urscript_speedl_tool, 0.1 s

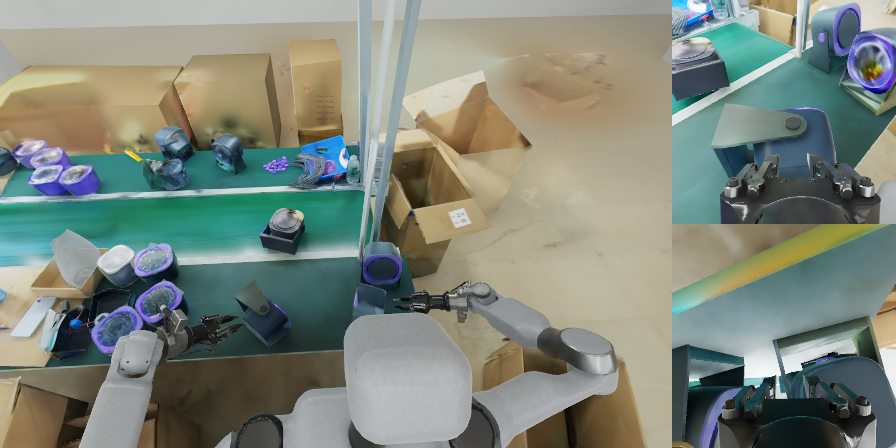R 221 1071 533, -93 33 14, -22 -22 -95, 30. L -311 936 405, 53 66 53, 73 -3 -69, 31. Camera 1137, 0 76 65, 100 0 0

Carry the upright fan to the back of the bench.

speedl(in_tool([-0.050, 0.014, -0.095, -0.37, 0.01, 1.14]), a=5) # right
rq_move(168) # right
speedl(in_tool([0.179, 0.024, 0.211, -0.63, -0.08, 0.74]), a=5) # left
rq_move(168) # left
